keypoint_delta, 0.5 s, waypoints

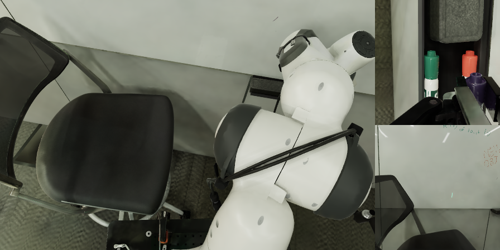R 402 813 580, -3 94 34, 18 -33 93, 17. Camera 992, 1 89 46, 100 -1 0

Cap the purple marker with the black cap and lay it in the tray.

R508503497498494519493504488
